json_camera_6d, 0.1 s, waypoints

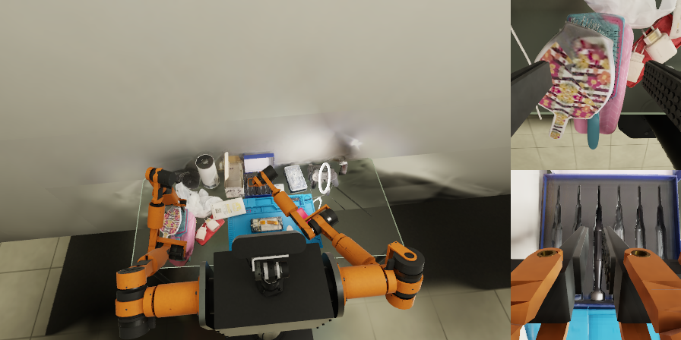R 1 68 1591, -3 5 100, 100 -7 3, 12. L -372 191 1356, 5 55 84, 100 -8 0, 73. Camera 1440, -3 -54 -84
{"right": {"position": [0.001, 0.068, 1.591], "rotation": [-0.076, -0.996, 0.051, 0.997, -0.075, 0.029], "gripper": 0.012}, "left": {"position": [-0.372, 0.191, 1.356], "rotation": [-0.070, -0.834, 0.548, 0.996, -0.085, -0.002], "gripper": 0.073}}

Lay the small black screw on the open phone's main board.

{"right": {"position": [0.000, 0.058, 1.575], "rotation": [-0.074, -0.996, 0.057, 0.997, -0.072, 0.028], "gripper": 0.011}, "left": {"position": [-0.372, 0.191, 1.356], "rotation": [-0.069, -0.834, 0.548, 0.996, -0.085, -0.002], "gripper": 0.073}}
